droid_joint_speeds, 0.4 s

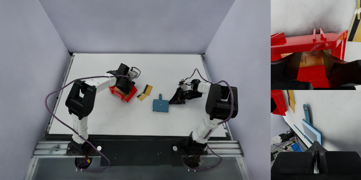R joints -12 108 57 -39 -51 1, 289 -227 30, 15 77 -62, -14 -60 -78, 0. L joints -29 117 82 -30 6 11, 389 81 24, 33 -28 -90, -66 -75 0, 53. Camera -110 8 857, 51 0 -86, 0 -100 0

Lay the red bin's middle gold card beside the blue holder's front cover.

[0.00, -0.40, -0.29, -0.10, 0.00, 0.01, 1.00, 0.00, 0.00, 0.00, 0.00, 0.00, 0.00, 0.55]
